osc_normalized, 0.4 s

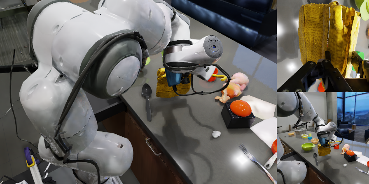R 511 193 191, 23 59 -77, 28 72 64, 42. Camera -50 -331 786, 40 60 -69, 83 -56 0

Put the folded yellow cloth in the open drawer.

[-0.353, 0.257, 0.166, -0.049, 0.016, -0.053, 0.89]
